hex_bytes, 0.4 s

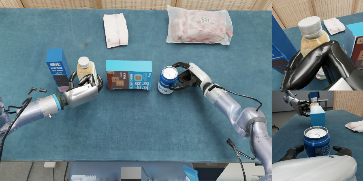R 149 783 459, -97 25 3, 5 7 100, 73, tips -6 83 131, -18 142 142, -25 76 98, -38 82 79, -53 78 68. L -156 747 450, -6 35 94, 98 21 -2, 68, tips 4 83 130, 18 139 142, 25 80 93, 39 85 77, 54 82 65. Camera 854, 2 89 46, 100 -2 0

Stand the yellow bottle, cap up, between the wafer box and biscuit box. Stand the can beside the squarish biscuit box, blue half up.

8318006DA8008008003928008008008008008008008008008008008008008008008137FE6DD7FD7FB7F7453800800800800800800800800800800800800800800800
